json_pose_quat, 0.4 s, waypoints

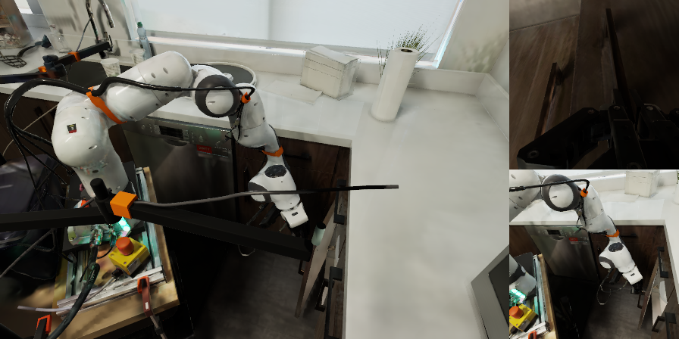R 569 -221 -274, 24 -33 -91, 81 59 0, 11. Camera 157 -695 615, 30 70 -65, 92 -40 0
{"arm": {"position": [0.569, -0.221, -0.274], "rotation": [0.186, 0.443, 0.872, -0.093], "gripper": 0.011}}

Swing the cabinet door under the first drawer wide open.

{"arm": {"position": [0.534, -0.119, -0.273], "rotation": [0.135, 0.564, 0.809, -0.096], "gripper": 0.000}}
